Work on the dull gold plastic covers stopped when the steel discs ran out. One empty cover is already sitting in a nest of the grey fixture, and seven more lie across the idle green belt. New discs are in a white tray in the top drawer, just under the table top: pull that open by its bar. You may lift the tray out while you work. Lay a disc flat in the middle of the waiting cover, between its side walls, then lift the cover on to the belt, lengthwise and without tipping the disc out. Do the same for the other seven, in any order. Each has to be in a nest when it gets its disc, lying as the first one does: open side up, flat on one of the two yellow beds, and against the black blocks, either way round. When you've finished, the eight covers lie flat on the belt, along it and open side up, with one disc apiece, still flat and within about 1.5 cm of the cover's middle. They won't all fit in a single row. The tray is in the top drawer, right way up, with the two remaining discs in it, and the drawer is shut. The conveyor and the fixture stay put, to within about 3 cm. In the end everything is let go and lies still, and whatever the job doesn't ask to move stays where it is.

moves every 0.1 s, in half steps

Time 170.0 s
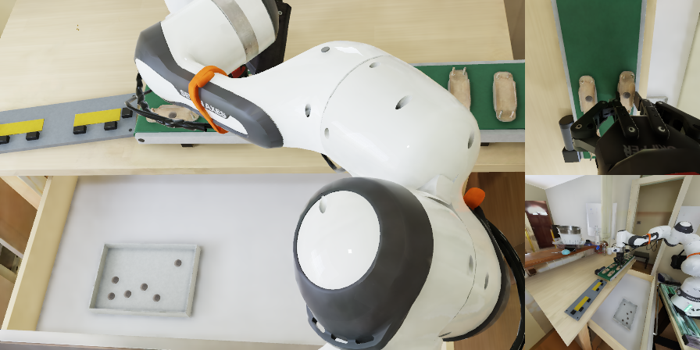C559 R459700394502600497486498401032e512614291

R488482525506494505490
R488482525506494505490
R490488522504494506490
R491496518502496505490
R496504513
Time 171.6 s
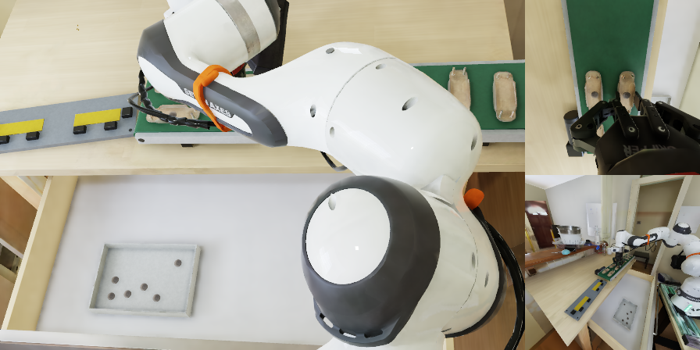C559 R458700398500600500489500401032e513617292

hold
hold
hold
R501500498500500500515
R501500498500500500515
R501500498500500500515
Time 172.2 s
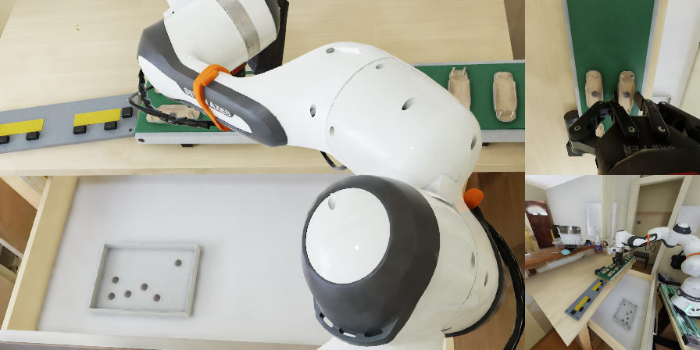C559 R458700398500600500489500401044e513617292

R501500498500500500508
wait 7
R501480498
R501458498
R514434498500512500500
R529416496498526499500
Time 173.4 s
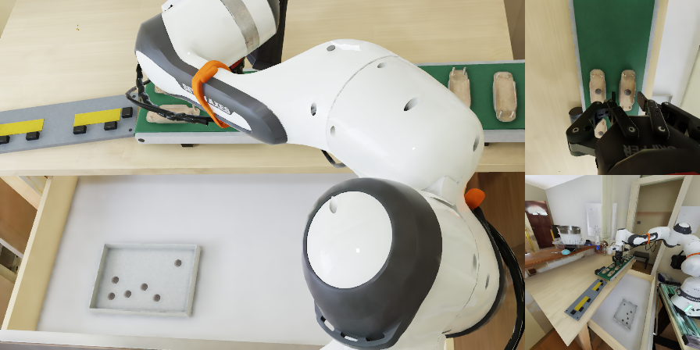C559 R458696399499600502487502401048e513616291

R568426493496562500500
R600442490494594499500
R622466490495616497500
R632480488493628497500
R633492491493634497500
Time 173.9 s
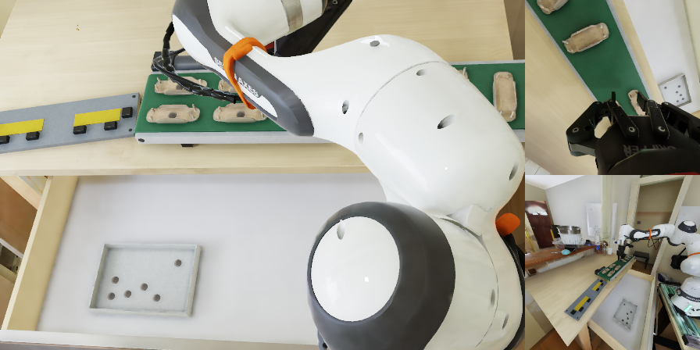C559 R478689400498600502434500425048e514612284

R631494496495636497500
R628494501496636498500
R627492503497636496500
R614500503497622496500
R598508503497610496500
